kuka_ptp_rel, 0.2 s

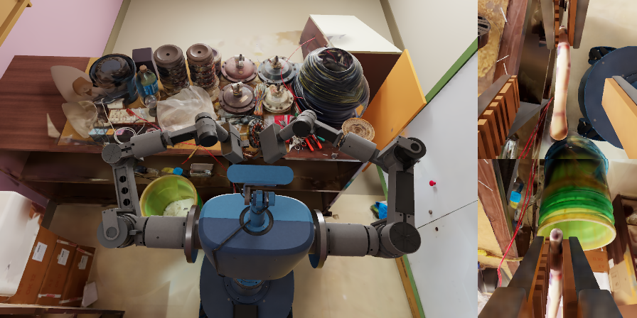R joints 17 79 -72 -60 -64 -43, 377 -5 106, -11 60 -79, -99 -17 0, 5. L joints -29 74 -88 -111 67 9, 371 40 130, 7 -47 -88, -99 -16 0, 40. Camera -191 41 1131, 47 2 -88, 4 -100 0

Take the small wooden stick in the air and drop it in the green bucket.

R: GRIP(0.0)
L: GRIP(0.0)
